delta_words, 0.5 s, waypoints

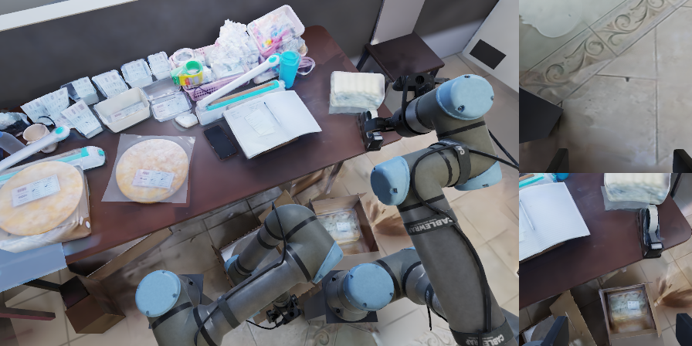R 341 658 485, -1 89 46, 100 0 2, 87. L 110 1448 69, 13 93 -35, -87 -6 -49, 87. Camera 1074, 0 88 47, 100 0 0

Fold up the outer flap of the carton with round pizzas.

R open 1 L left 2 down 24 away 1 cw 1 tipright 1
